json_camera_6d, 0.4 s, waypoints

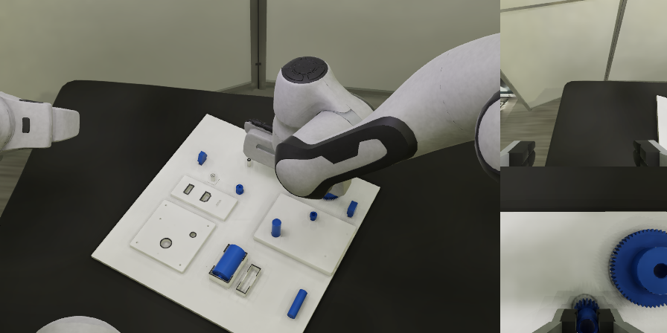R 82 30 1147, 1 62 79, 87 38 -31, 15. L -359 -79 1005, 7 -12 99, 100 7 -6, 76. Camera 955, 0 -61 -79
{"right": {"position": [0.082, 0.030, 1.147], "rotation": [0.488, -0.688, 0.538, 0.873, 0.381, -0.305], "gripper": 0.015}, "left": {"position": [-0.359, -0.079, 1.005], "rotation": [0.065, -0.990, -0.129, 0.996, 0.073, -0.058], "gripper": 0.076}}

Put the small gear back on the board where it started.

{"right": {"position": [0.081, 0.027, 1.150], "rotation": [0.490, -0.688, 0.536, 0.872, 0.383, -0.305], "gripper": 0.000}, "left": {"position": [-0.359, -0.079, 1.005], "rotation": [0.065, -0.989, -0.129, 0.996, 0.073, -0.058], "gripper": 0.078}}
